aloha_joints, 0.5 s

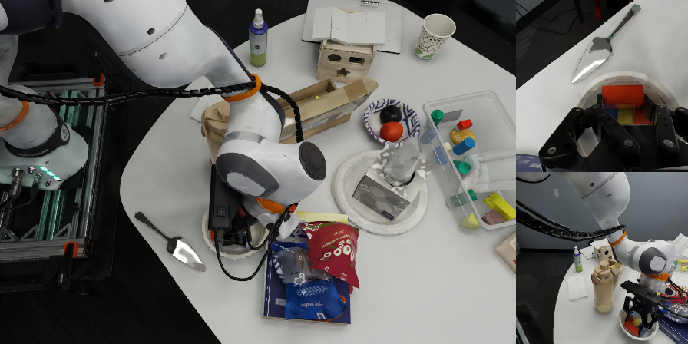R joints -3 31 -18 -119 -4 122 -15, 400 -205 54, -52 -3 -85, 5 100 -7, 60. Camera 468 -476 909, 3 43 -90, 100 -6 0
[-0.060, 0.543, -0.313, -2.081, -0.069, 2.121, -0.260, 0.69]

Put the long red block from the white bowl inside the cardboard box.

[-0.061, 0.530, -0.311, -2.094, -0.065, 2.123, -0.263, 0.42]
